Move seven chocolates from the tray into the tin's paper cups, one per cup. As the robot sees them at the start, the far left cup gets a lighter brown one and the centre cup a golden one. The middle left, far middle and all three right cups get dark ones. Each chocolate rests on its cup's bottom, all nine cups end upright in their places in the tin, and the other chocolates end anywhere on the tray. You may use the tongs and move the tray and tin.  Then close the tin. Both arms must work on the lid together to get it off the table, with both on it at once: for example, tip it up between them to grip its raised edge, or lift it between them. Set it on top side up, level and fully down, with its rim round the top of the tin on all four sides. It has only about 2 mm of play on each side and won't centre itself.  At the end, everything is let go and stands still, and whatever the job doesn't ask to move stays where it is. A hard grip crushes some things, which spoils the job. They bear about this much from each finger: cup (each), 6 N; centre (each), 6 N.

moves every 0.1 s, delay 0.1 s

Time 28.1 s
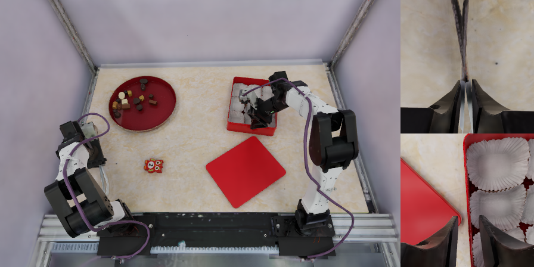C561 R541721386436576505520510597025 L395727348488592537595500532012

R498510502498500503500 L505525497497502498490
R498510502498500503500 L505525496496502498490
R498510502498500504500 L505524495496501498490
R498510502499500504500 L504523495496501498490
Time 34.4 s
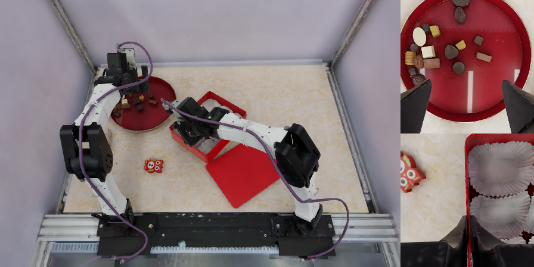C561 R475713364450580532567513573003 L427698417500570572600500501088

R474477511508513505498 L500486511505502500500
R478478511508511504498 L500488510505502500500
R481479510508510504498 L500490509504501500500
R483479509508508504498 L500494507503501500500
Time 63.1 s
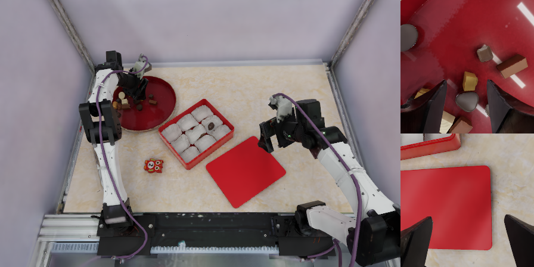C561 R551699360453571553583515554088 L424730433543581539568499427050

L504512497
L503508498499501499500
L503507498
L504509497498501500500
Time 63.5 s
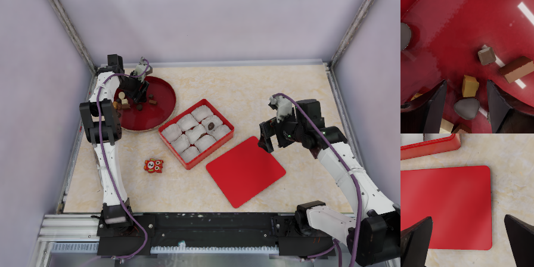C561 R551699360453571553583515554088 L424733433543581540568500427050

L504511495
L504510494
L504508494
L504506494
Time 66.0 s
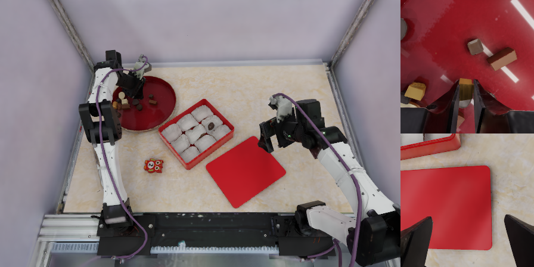C561 R551699360453571553583515554088 L425724431544582536568496427016

L534439472502496501500
L540448472505495501500
L537449482510494501500
L535449494515494501500
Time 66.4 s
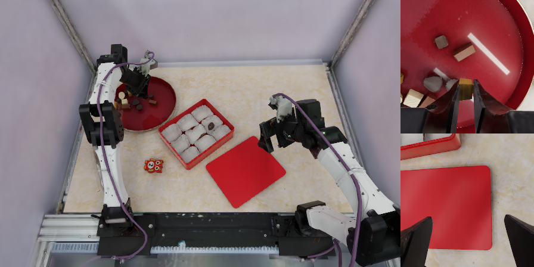C561 R551699360453571553583515554088 L435716420543586528568490427016

L532454499516493500500
L533461494514493499500
L525463499513494499500
L527460500514494498500
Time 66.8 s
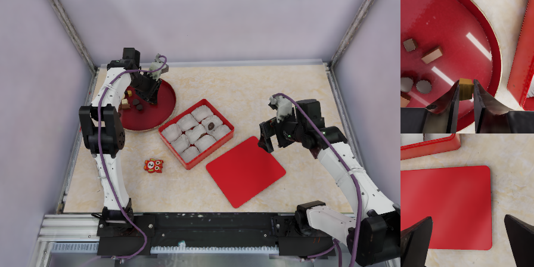C561 R551699360453571553583515554088 L446714412541586529569491429016

L529459500514494497500
L534462492513494497500
L529461497513495497500
L531460497513495496500
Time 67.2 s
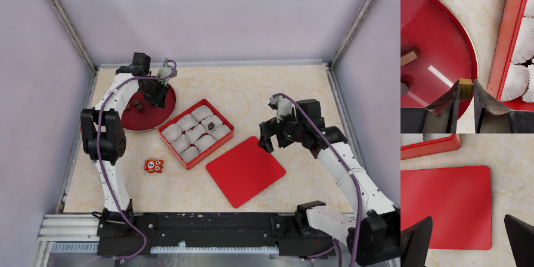C561 R551699360453571553583515554088 L454713405540586530571491430016

L531461497513494496500
L535464491512493496500
L529464496512494496500
L532462497512494495500
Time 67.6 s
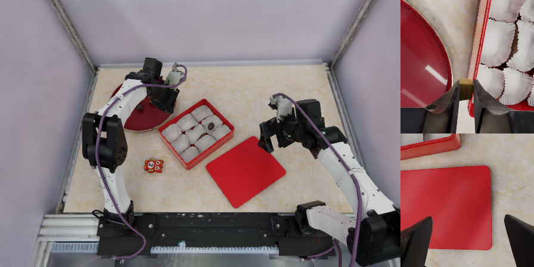C561 R551699360453571553583515554088 L464713398540587530572491431016

L532463497512493494500
L535465492511493494500
L530465495511494495500
L533467496511494494500
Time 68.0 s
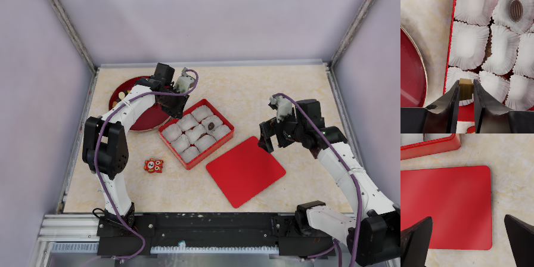C561 R551699360453571553583515554088 L473712392540587530573490432016

L532471497511493493500
L533475494511493493500
L531474497511494493500
L524476504511495493500
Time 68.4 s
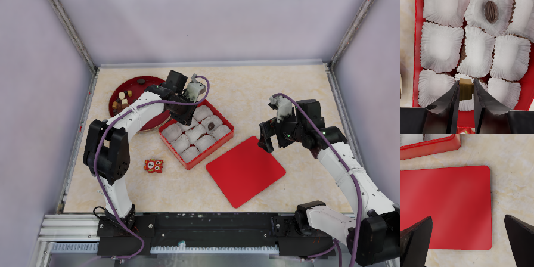C561 R551699360453571553583515554088 L481714385539587530574490433016

L516479511510495493500
L510482513509496494500
L510483512509497494500
L510484513509498494500
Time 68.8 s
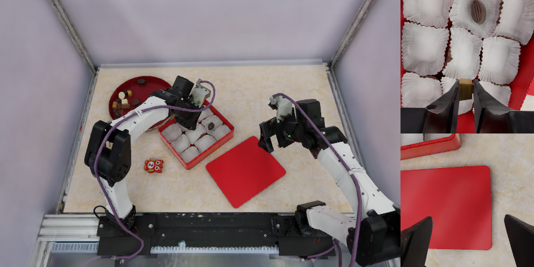C561 R551699360453571553583515554088 L485716382539587529575489434016

L510486512509498494500
L512485512508498494500
L512485512508499494500
L513485513508499494500
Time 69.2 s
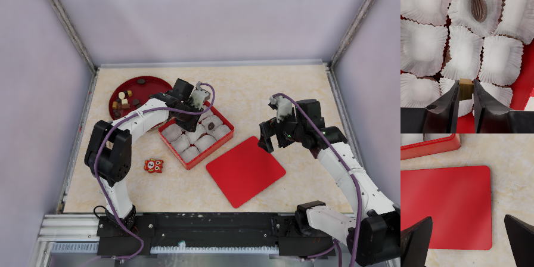C561 R551699360453571553583515554088 L484719382539587529575488435016

L513486512508499494500
L512485512507499495500
L512484512507499495500
L512482513507499495500
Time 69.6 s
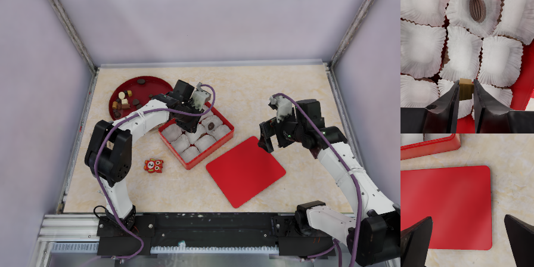C561 R551699360453571553583515554088 L485720381539587529574488434016

L511482514507498494500
L511482514507498495500
L511482514507498494500
L510483513507499495500
L508484512506499496500
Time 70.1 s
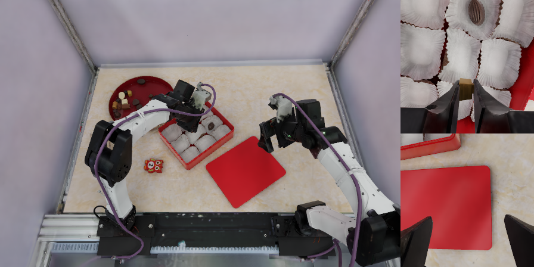C561 R551699360453571553583515554088 L486719382540586530575488435016

L506485509505500497500
L504487507504500497500
L502491504503500498500
L500494501
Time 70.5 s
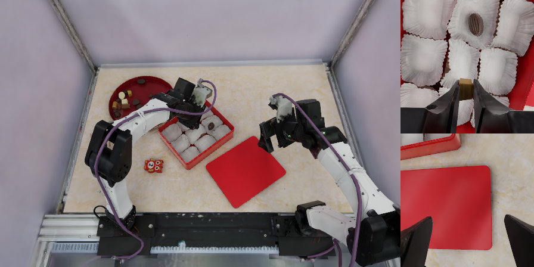C561 R551699360453571553583515554088 L488717385542584534575489435016

L499495499
L499495499
L499496499
L499498499
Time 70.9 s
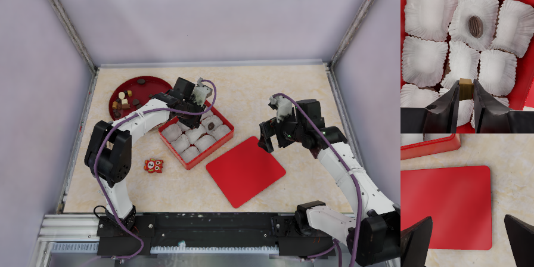C561 R551699360453571553583515554088 L488716385543583535575489435016

L499500498
L499502498
L499502498
L499502498
L499502498
L499502499
L499502498
L499502498
L499502499
L500514500
L501525502501500500500
L501525502
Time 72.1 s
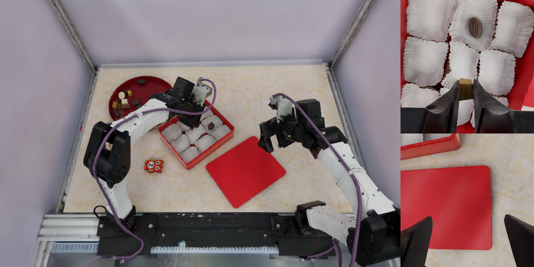C561 R551699360453571553583515554088 L488716385543583536575489434016

L501529502
L503527504
L503530504
L502532502
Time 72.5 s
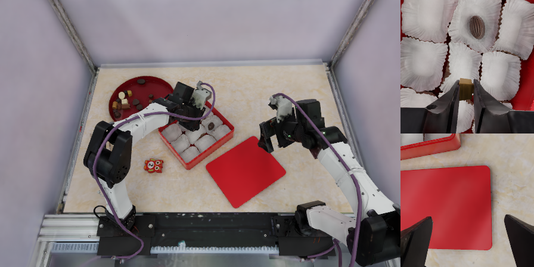C561 R551699360453571553583515554088 L488720385544582537575490434016

L501529502
L501527501
L500525500497500502500
L500526499497500502500
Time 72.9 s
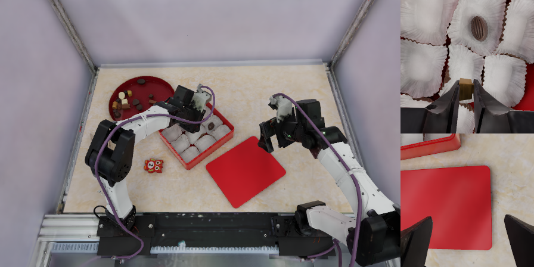C561 R551699360453571553583515554088 L488724385544581538575490434016

L499528498497500502500
L499529497497500502500
L499527497497500502500
L499524498497500502500
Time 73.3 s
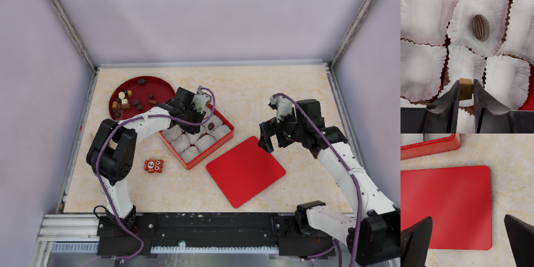C561 R551699360453571553583515554088 L488726385544582537575490434016

L500521498497500502500
L499519498497500502500
L499519498497500502500
L499519498497500502500
L499519498497500502500
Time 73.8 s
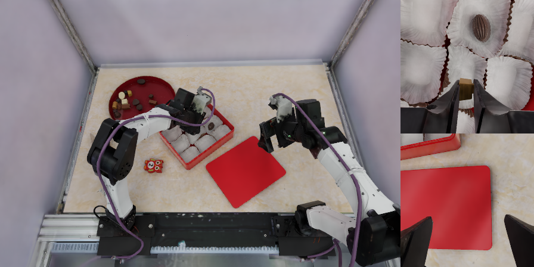C561 R551699360453571553583515554088 L488728385544582537575490434016

L499517497497500502500
L499511497
L500503499
L501498501
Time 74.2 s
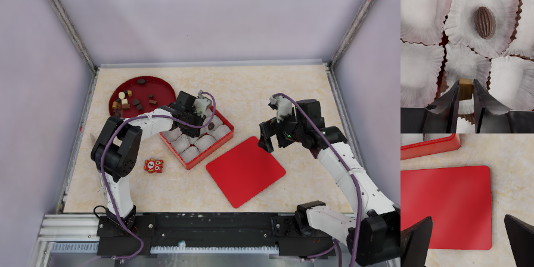C561 R551699360453571553583515554088 L487733384543584534575489435016

L501498501
hold
hold
L500499500500500500514
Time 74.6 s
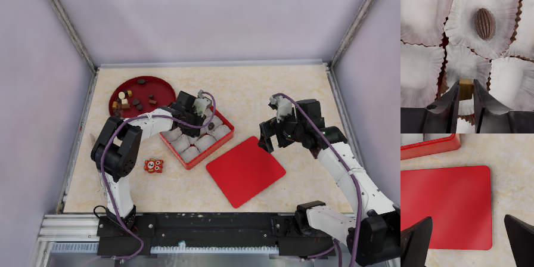C561 R551699360453571553583515554088 L488732384543583535575489435016

L500499500500500500507
L500499500500500500505
hold
hold
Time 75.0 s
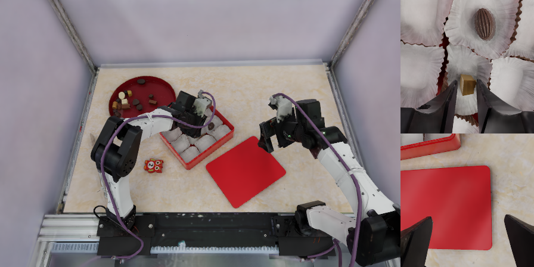C561 R551699360453571553583515554088 L488732384543583535575489435024

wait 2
L499482499
L499465498501500499500
L493443501501498500500
L488422507503496499500
L490431509504496499500
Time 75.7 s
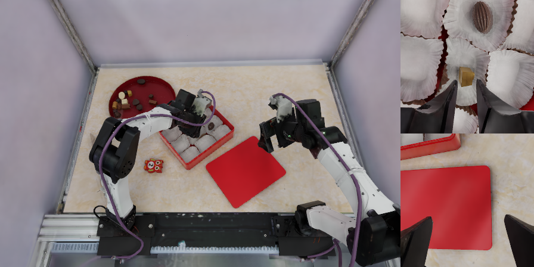C561 R551699360453571553583515554088 L487727383542585533575488435024

L476451511501492501500
L460477511496488505500
L449488516493485507500
L446495521494483507500
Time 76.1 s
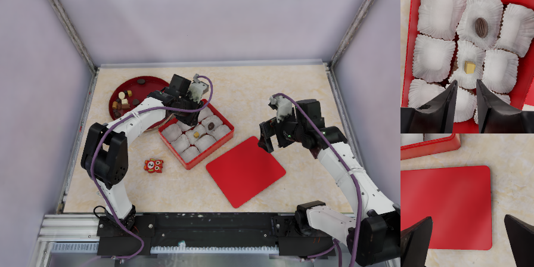C561 R551699360453571553583515554088 L483712387541583538578490438024

L449502522494483507500
L450513520493483508500
L461514514493487507500
L461509516494487506510
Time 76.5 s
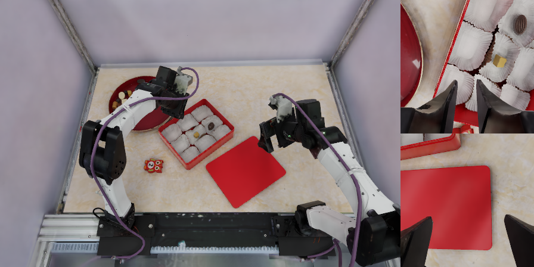C561 R551699360453571553583515554088 L470712393531587539587491451024

L459502519496486505510
L453499524497484505508
L459499520497486504500
L458501518496486504512
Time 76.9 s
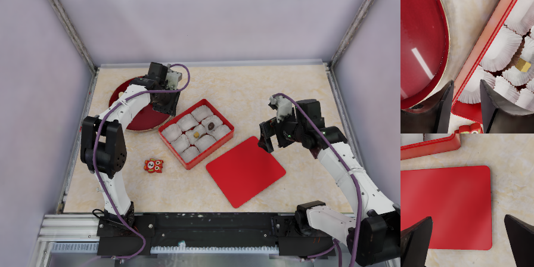C561 R551699360453571553583515554088 L460714398524589540592493462033

L458502517495486505512
L452501520496485505509
L458501516496487505500
L456501515496486505512
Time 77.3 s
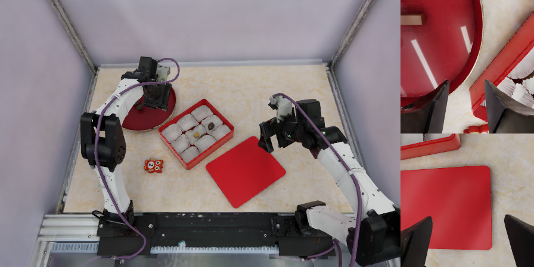C561 R551699360453571553583515554088 L449714404517590540596494473044

L456501515495486505512
L452501519496485505509
L458502514496487504500
L457507512496486504506
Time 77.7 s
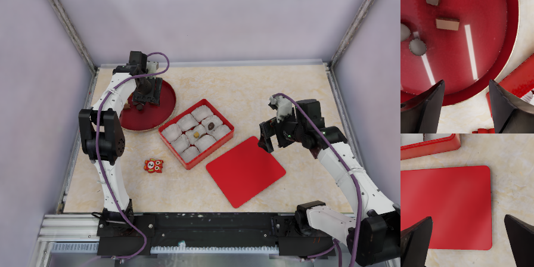C561 R551699360453571553583515554088 L439714410510591540599496484055

L458510512495486504506
L455513518496485505505
L461511514496488504500
L468521510498490504500
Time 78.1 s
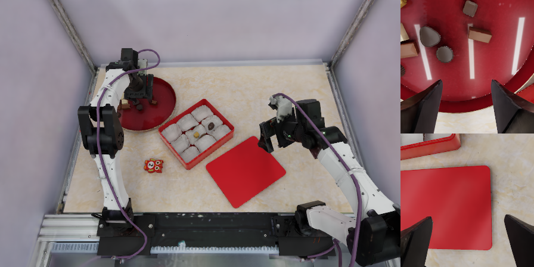C561 R551699360453571553583515554088 L429717416504592539600498495061

L477527506499493503500
L482531508501494503500
L482534509501494503500
L485533506501496502500
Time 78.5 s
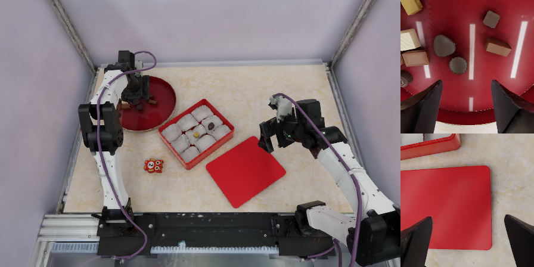C561 R551699360453571553583515554088 L425723418501592539600499500061

L487528504501497501500
L490522502
L491517502500499501500
L492516501
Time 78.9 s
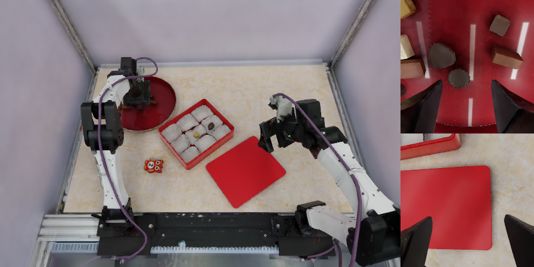C561 R551699360453571553583515554088 L425730418500592539600500501061

L493516499499499500500
L494518497
L494518497498500500500
L495516498
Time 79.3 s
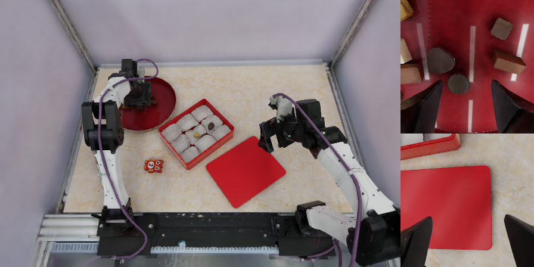C561 R551699360453571553583515554088 L425733419500592540600500501061

L495514498
L495511498
L495510498
L495509498
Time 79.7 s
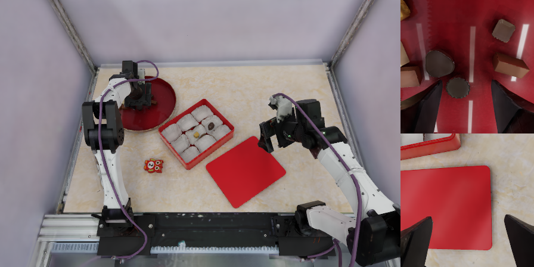C561 R551699360453571553583515554088 L425734419500592540600500501061

L495509497
L495509497
L495508497
L495506498
L495505498
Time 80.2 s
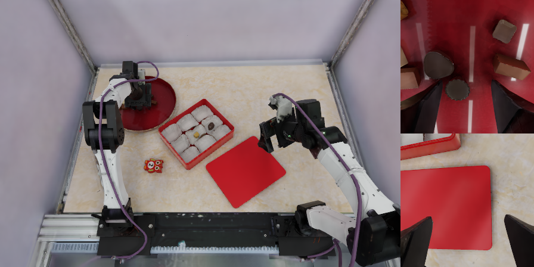C561 R551699360453571553583515554088 L425735419500592539600500501061

L495505498
L493505495499500500488
L490505493499500500488
L490505493498500500462
L495505493498501499470
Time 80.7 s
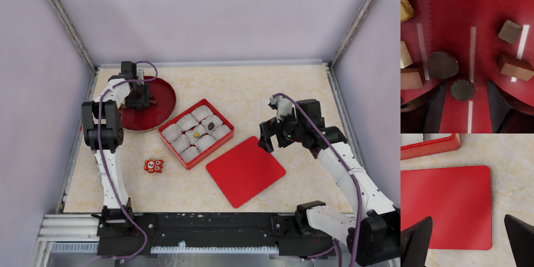C561 R551699360453571553583515554088 L423735419500592540600500501047

L497506492497501499478
L499505492497501500493
L499505492497501500493
L499505492497501500493
L499490491
L499474489
L499452489498501500490
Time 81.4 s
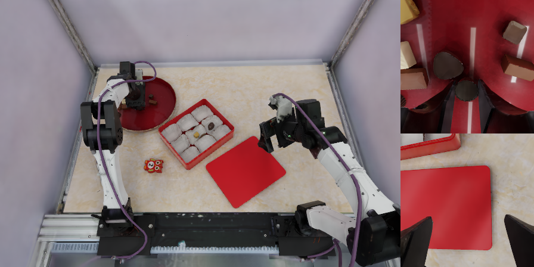C561 R551699360453571553583515554088 L422735419500591540600500501028

L498431489
L503412493502499499504
L503422496504499500500
L509421490503498499490
